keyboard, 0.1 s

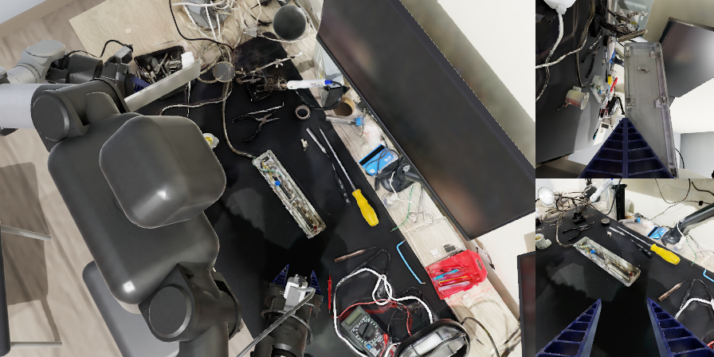R 76 1314 111, 20 50 84, 97 0 -23, 58. L -280 1325 566, 98 12 -17, 16 -96 24, 2. Camera 1471, 0 97 25, 100 0 0

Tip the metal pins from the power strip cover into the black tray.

L> d6 f2 s8 i3 e2 l1 x2
